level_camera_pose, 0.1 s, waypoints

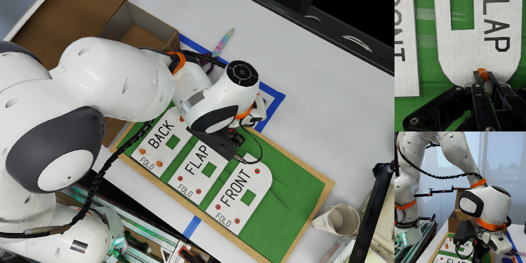R 14 1007 262, -13 98 -16, -79 0 62, 12. Camera 1051, -5 96 28, 100 5 0
R503752315487598484421500562012

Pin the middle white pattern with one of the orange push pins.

R505753316488598484421500562000
